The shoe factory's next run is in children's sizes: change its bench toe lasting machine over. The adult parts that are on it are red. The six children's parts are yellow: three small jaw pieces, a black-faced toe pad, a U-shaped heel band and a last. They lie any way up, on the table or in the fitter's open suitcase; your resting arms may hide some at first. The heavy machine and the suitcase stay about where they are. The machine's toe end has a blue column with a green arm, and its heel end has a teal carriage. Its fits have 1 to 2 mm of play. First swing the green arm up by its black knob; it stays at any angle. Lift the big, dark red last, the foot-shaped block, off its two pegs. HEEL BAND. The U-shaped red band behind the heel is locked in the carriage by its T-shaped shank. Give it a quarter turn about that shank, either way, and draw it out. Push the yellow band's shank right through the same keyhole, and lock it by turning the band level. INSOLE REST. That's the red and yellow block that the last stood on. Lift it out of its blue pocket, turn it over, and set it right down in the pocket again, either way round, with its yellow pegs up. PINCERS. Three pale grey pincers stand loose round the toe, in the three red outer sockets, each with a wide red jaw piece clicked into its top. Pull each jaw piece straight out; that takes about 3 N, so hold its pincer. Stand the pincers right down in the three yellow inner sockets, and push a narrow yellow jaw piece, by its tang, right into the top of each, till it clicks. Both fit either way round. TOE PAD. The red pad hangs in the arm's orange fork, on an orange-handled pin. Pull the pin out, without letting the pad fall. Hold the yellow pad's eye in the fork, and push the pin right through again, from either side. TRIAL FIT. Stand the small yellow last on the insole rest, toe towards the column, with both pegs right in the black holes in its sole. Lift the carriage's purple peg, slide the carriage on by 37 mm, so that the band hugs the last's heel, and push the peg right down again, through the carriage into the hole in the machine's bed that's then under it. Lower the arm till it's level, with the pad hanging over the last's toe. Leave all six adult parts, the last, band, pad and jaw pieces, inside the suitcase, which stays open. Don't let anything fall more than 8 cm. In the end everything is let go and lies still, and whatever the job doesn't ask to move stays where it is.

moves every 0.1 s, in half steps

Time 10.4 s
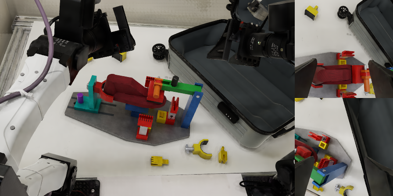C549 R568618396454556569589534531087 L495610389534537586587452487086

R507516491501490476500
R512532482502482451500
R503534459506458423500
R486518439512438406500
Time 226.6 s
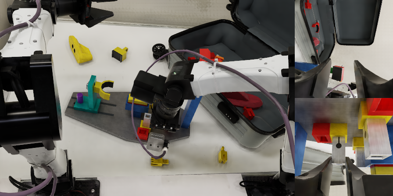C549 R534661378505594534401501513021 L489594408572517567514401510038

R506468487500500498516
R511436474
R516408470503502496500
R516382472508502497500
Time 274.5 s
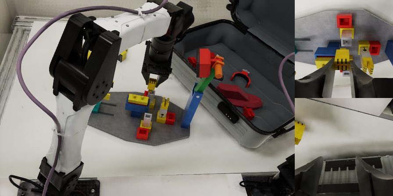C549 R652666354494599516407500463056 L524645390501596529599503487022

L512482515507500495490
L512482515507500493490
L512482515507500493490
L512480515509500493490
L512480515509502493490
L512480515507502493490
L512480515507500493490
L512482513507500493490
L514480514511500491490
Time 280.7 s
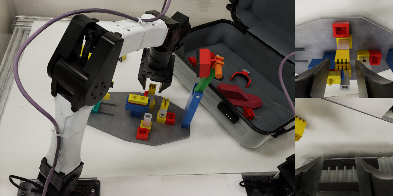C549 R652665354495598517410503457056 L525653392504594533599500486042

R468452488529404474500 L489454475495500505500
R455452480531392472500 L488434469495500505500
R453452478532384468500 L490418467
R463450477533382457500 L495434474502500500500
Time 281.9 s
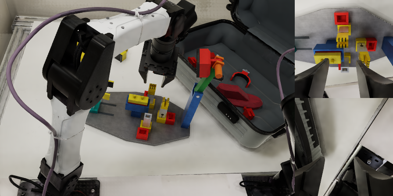C549 R650648342510586550551538423051 L525642388504594533599501486045

R562472496515396413500 L499494496
R585476501511406412500 L500494498
R603478505506416410500 L500496500
R597502515505434429500
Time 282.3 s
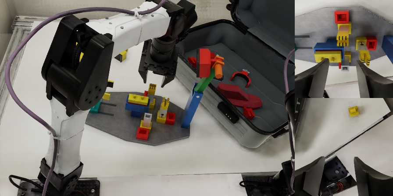C549 R660646340517581557587515453051 L524641387504594533599501486045

R590522524504448441500
R573536531503468461500
R553552537503482477500
R534552540504492487500
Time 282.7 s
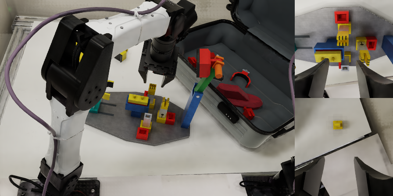C549 R669652343520579559595500469051 L524641387504594533599501486045

R525548539505500493500
R517542536506502497500
R514538532506502499500
R504536528506500501500
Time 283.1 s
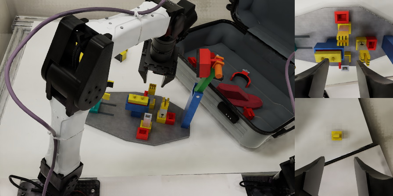C549 R671657348519578560596499471051 L524641387504594533599501486045

R495534525506500503500
R494526517
R496518513
R499512506
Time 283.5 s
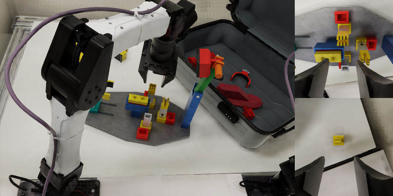C549 R671660350518578560596500471051 L524641387504594533599501486045

R497512506
R495512505
R495512505
R495510505
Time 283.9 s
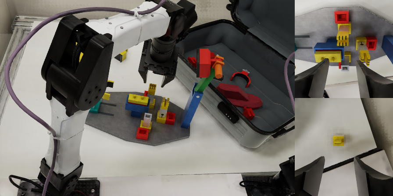C549 R671661350518578560595501470051 L524641387504594533599501486045

R497504504
R499500506
R499498504
R499496504
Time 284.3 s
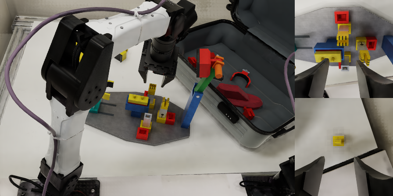C549 R671661350519577561595501470051 L524641387504594533599501486045

R499496504
R499498504
hold
hold
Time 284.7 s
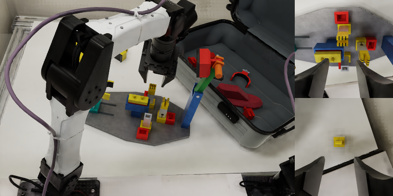C549 R670661351518577561595501470051 L524641387504594533599501486045

hold
hold
hold
R504504503496500499500 L528502516501488476500
R509506509492500499500 L555502533502476453500
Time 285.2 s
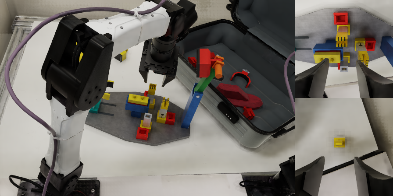C549 R670661352518576562596501471051 L526641388506594534599498488045

R512512515492498497495 L578464556505460419500
R518516514492500497495 L582426572509450396500
R522522511491504495489 L572364585514446375500
R522526511493506495492 L564318590520448360500
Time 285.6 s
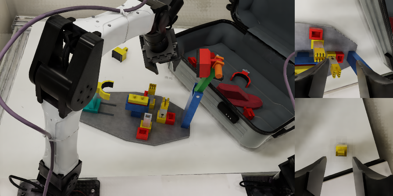C549 R671663356516577562597501474042 L533633399534583544590457511045

R513530508492504499490 L543316579518458362500
R506530503492504501495 L525332567515470371500
R510520497492504499500 L509376553509482386506
R509514493492504497500 L498408543507490398506
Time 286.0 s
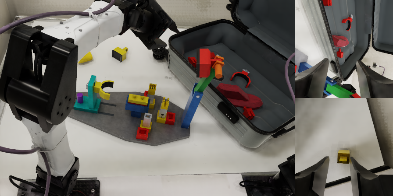C549 R670666358514577562597503475035 L532615409559554560553418523046

R511508491494504497500 L493454539499492413505
R511506489494504497500 L489482540496494424500
R509508489494504497500 L496496543494492438500
R509506489492504497500 L500512548493492450500
